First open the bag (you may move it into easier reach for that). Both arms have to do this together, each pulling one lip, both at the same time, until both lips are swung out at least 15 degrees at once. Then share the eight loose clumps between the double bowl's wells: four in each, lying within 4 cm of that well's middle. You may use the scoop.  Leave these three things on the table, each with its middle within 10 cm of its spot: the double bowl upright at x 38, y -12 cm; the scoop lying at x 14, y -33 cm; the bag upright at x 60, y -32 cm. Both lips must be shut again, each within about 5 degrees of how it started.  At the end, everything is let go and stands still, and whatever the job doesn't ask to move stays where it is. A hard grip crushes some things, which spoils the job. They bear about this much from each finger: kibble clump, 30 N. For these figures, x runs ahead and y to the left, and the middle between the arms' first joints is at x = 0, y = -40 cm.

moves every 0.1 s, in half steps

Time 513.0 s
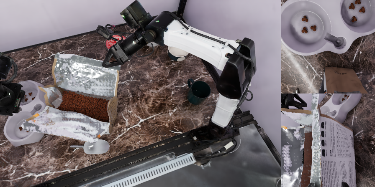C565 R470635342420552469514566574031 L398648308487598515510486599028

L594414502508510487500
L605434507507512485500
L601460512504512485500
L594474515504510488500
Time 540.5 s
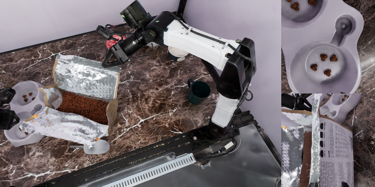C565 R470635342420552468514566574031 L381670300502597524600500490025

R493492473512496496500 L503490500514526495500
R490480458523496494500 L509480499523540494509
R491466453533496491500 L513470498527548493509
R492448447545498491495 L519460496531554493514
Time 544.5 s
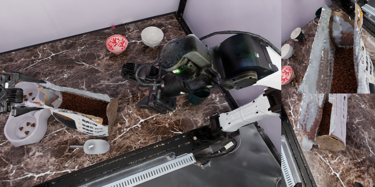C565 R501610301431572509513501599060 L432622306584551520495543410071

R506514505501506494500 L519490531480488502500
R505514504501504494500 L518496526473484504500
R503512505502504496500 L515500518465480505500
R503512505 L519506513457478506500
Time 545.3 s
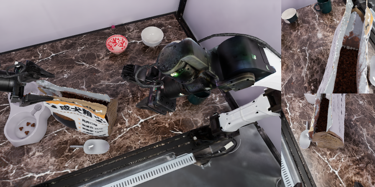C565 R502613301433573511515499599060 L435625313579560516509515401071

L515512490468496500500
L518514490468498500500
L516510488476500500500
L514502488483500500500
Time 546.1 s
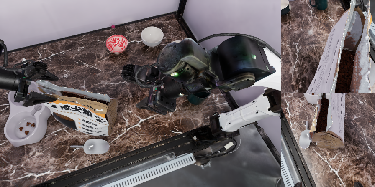C565 R502613301433573511515499599060 L437627313578562509511501401071

L509494491
L505496494
L503498498
hold
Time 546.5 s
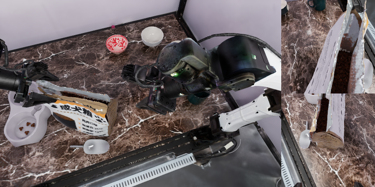C565 R502613301433573511515499599060 L438627312578562508510500401071

hold
hold
L500500500499500498460
L500500500500500500460
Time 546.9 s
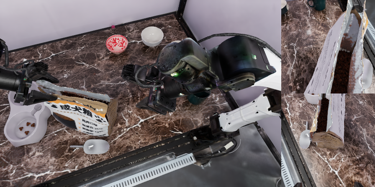C565 R502612301433573511515499599060 L438627312578562508510499401046

L500500500500500500460
L500498500502500499467
L501498502502500499471
L492500510503496500487
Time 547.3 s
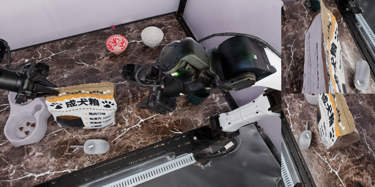C565 R502612301432573511515499599060 L439627311579561506509497400012

L491500509503496500489
L492500506503498500489
L493500505503498500489
L493492505
L496484505
L496464505506498498490
L496444505508498497490
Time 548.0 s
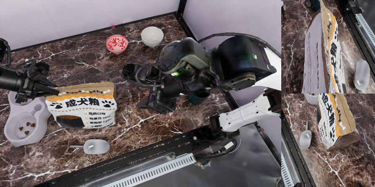C565 R502612301432573511515499599060 L439627311579562505509497400011

L495438503510498498490
L496432498511500495490
L501434494514500492490
L506436491514502488490
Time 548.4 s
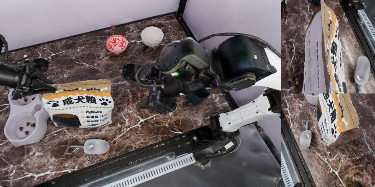C565 R502612301432573511515499599060 L437626313575566506511496401011

L510440490514504485490
L513440491514504485490
L513440491514504485490
L515440490514504485490
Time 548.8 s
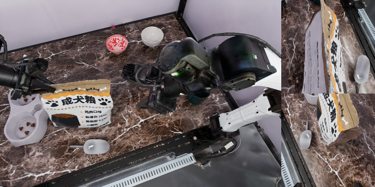C565 R502612301432573511515499599060 L436625312574567506512496401011

L516442491514504485490
L517446493515504482490
L518450495513506481490
L518456495513506481490
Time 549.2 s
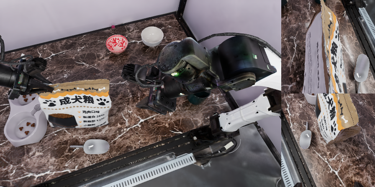C565 R502612301432573511515499599060 L435624312574567507513496401011

L520458493513506481490
L520460493512506482490
L518464495510506483490
L517466493507506483490
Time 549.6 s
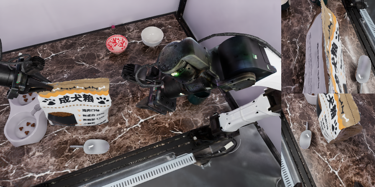C565 R502612301432573511515499599060 L436622312574566509513499401011

L514474495506504484490
L515480497502504486490
L513486498502504489490
L512490499500504490490
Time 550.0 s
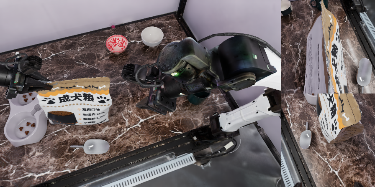C565 R502612301432573511515499599060 L436620312576564510512502401011

L509492499499504491490
L509494499498504490490
L509492496498504490490
L509494496498504490490
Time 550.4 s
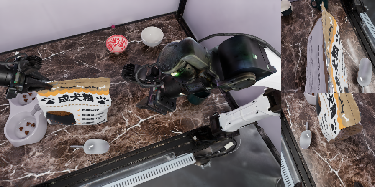C565 R502612301432573511515499599060 L436619312576564511512502401011

L510492503496500491490
L510490510496496491490
L505488528496484491490
L502484545493474490490
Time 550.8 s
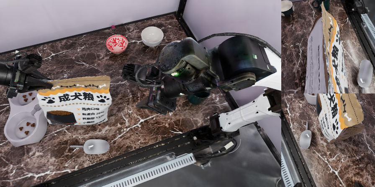C565 R502612301432573511515499599060 L437619313577563512515501401011

L498482567495462489490
L494480585496452491490
L489480599500444493490
L484482606501440494490
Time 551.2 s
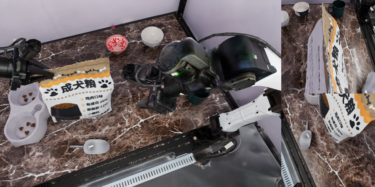C565 R502612301432573511515499599060 L437616322577559524532496405011

L476486612505434497490
L469488620507430500490
L464490623508428501490
L460488624511426502490
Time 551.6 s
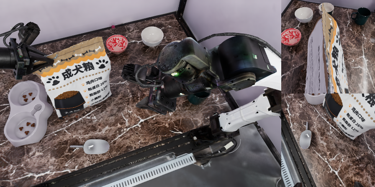C565 R502612301432573511515499599060 L434615333570559541555493417011

L459488626514426502490
L458488632516426501490
L456490639517424503490
L452492647520422503490
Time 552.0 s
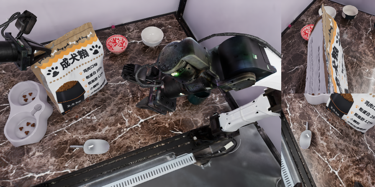C565 R502612301432573511515499599060 L430615342558561555574491433011

L446488653522418504490
L439474656526416506490
L444452632533430506490
L439444629537430508490
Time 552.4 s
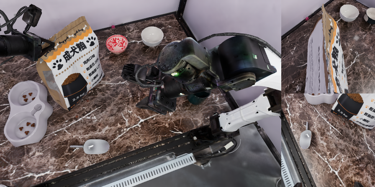C565 R502612301432573511515499599060 L427620353544564563586489450011

L434452625537430511490
L437456615536432509490
L442456609536438509490
L448470593534446510490
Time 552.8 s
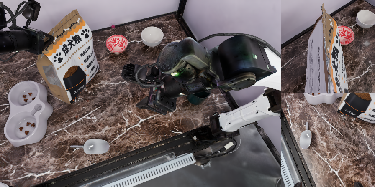C565 R502612301432573511515499599060 L424621360534564569592491463011

L453482579531454510490
L456496570527458510490
L458508566525462512490
L459516560521462512490
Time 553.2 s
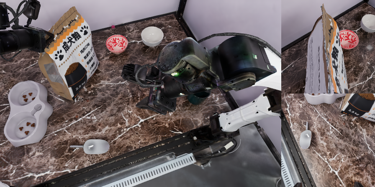C565 R502612301432573511515499599060 L423622363532561572594492466011

L458520554519464513490
L457524547515464514490
L458528544512464514490
L456532538508464514490
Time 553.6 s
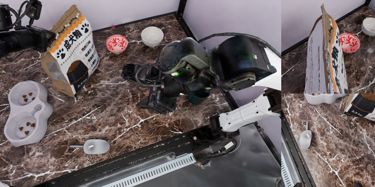C565 R502612301432573511515499599060 L424624365532559574594493466011

L457532536506464515490
L455538534506464515490
L455542534503464515490
L455542534503464515490
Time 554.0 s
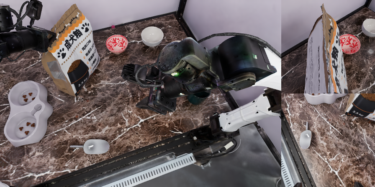C565 R502612301432573511515499599060 L424624366532558575594493466011

L455540529502464516490
L455540529502464516490
L455540529502464516490
L455538529502464516490
L455538529502464516490
L454536528502464516490
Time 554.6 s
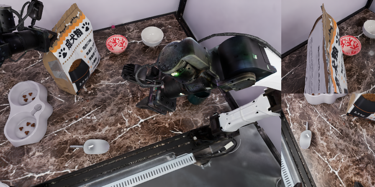C565 R502612301432573511515499599060 L424625367531556576594493467011

L451534525499466516490
L449530519497468517490
L447528515495470518490
L450528513495474518490
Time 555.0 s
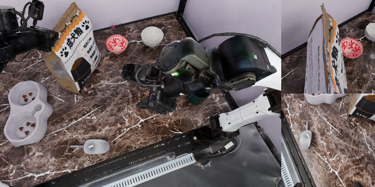C565 R502612301432573511515499599060 L425625368529555578595492470011

L450526513495476518490
L450526513495478518490
L452524512497478517490
L458524510497480517490
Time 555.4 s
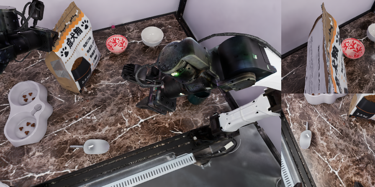C565 R502612301432573511515499599060 L424626368527556579596493472011

L460522509497482517490
L461522508496484515490
L466522504495486513490
L471520501494490512490
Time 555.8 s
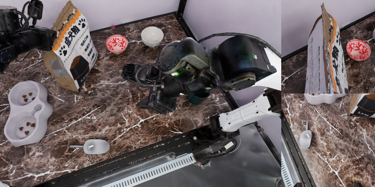C565 R502612301432573511515499599060 L422626370522555581597496477011

L477520499492492510490
L482520495493496507490
L488518494492498506490
L493518493492500503490
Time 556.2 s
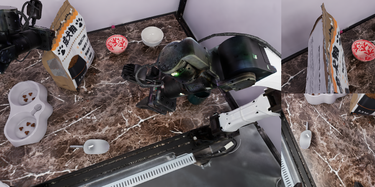C565 R502612301432573511515499599060 L421626370518555581598499479011

L494516492492500503490
L494516492492500503490
L494516492494500502490
L494516492494500502490
L494514492493500500490
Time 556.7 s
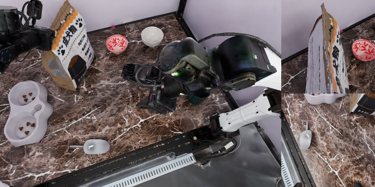C565 R502612301432573511515499599060 L421626370518555581598500479011

L495516493493500500490
L495516493493500500490
L495514493493500500490
L508514490493500500490
L519512489493500500490
L519512489
L518512490
L515512490
L515512490
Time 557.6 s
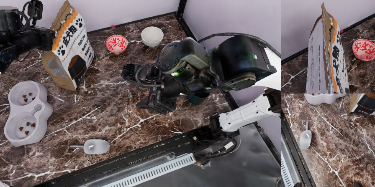C565 R502612301432573511515499599060 L421626370517556581598500479011

L515512490494500499540
L515512490494500499540
L516510491496502498540
L536494499502510489527
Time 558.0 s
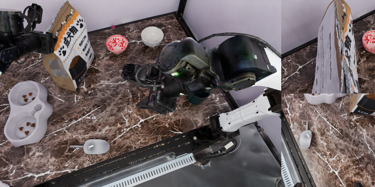C565 R502612301432573511515499599060 L417630368508561578599505486056

L539482504507514485522
L538482505507512485512
L536482506508512487500
L532482507509510489500
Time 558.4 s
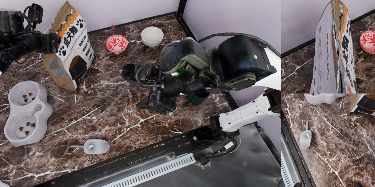C565 R502612301432573511515499599060 L418630369511561579599503484073

L528484505508508490500
L520478501504506495500
L511468495
L500446483
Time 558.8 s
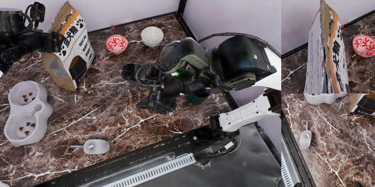C565 R502612301432573511515499599060 L421628369516559580598500481073

L493424473
L487414443
L482412415
L478428393
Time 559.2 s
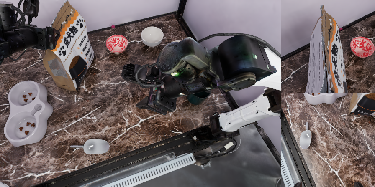C565 R502612301432573511515499599060 L421620365516559579598500480073

L476424380
L474438384
L478462410
L481482428
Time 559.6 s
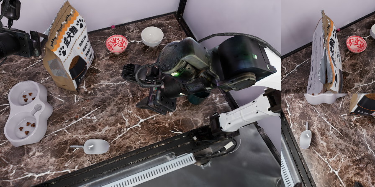C565 R502612301432573511515499599060 L419609351517556581598499480073

L485496440495498503500
L483500441493498505500
L484488443
L483478448
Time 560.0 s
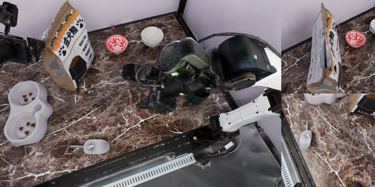C565 R502612301432573511515499599060 L418610345517558580598499480073

L487480453
L486488456
L487492460
L486494459
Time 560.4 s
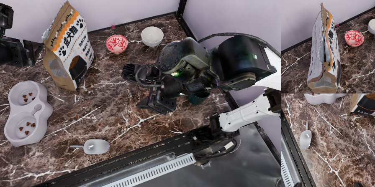C565 R502612301432573511515499599060 L417609342517557580598499479073

L485490462
L486490466
L488490472
L488494476
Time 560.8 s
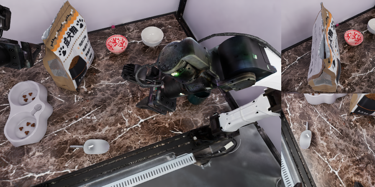C565 R502612301432573511515499599060 L417608340518557580598499479073

L487496478
L489496481
L491496487
L494500495
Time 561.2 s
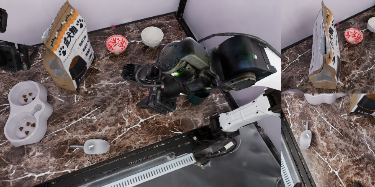C565 R502612301432573511515499599060 L416607337517558580598500480073

L496504501
L498506504
L500504503
L501502504
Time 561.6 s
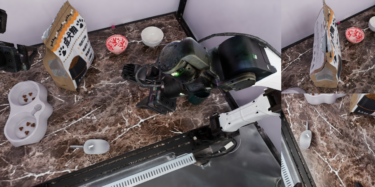C565 R502612301432573511515499599060 L416607337516558580598500481073

L501502504
hold
hold
hold
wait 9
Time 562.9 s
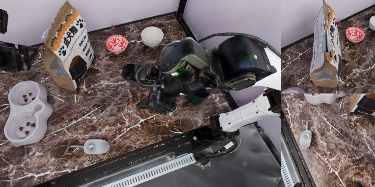C565 R502612301432573511515499599060 L416608337516559579598500481073

hold
L500496500
L500496500
L500496500
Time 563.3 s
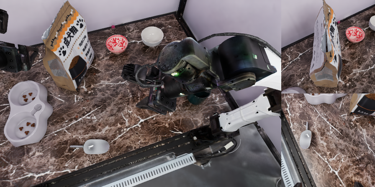C565 R502612301432573511515499599060 L416608337516559579598500481073

hold
hold
hold
hold
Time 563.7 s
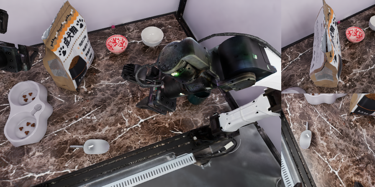C565 R502612301432573511515499599060 L416608337516559579598500481073

done
